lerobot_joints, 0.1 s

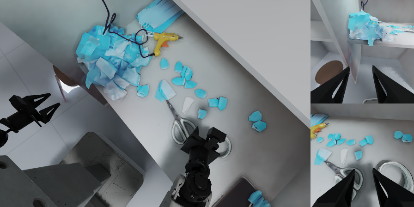R joints 17 -24 1 114 -29 -43 -2, 510 -268 53, 76 19 -62, 16 -98 -10, 45. L joints -56 34 -10 -122 19 -12 -22, 254 252 19, 94 -7 -33, -7 -100 0, 57. Torso joints -310. Base. Camera 368 -170 651, 20 16 -97, 63 -78 0
{"right_j1.pos": 17.2, "right_j2.pos": -24.0, "right_j3.pos": 1.4, "right_j4.pos": 113.8, "right_j5.pos": -29.2, "right_j6.pos": -42.9, "right_j7.pos": -2.0, "right_grip.pos": 50, "left_j1.pos": -56.1, "left_j2.pos": 34.0, "left_j3.pos": -9.9, "left_j4.pos": -122.0, "left_j5.pos": 19.1, "left_j6.pos": -11.9, "left_j7.pos": -21.6, "left_grip.pos": 64, "t1.pos": -310.0, "forward.pos": 0.0, "left.pos": 0.0, "turn_left.pos": 0.0}

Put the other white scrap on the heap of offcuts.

{"right_j1.pos": 17.1, "right_j2.pos": -24.0, "right_j3.pos": 1.4, "right_j4.pos": 113.8, "right_j5.pos": -29.2, "right_j6.pos": -42.9, "right_j7.pos": -2.0, "right_grip.pos": 50, "left_j1.pos": -56.1, "left_j2.pos": 34.0, "left_j3.pos": -9.9, "left_j4.pos": -122.0, "left_j5.pos": 19.1, "left_j6.pos": -11.9, "left_j7.pos": -21.6, "left_grip.pos": 65, "t1.pos": -310.0, "forward.pos": 4.1, "left.pos": 8.8, "turn_left.pos": 0.9}
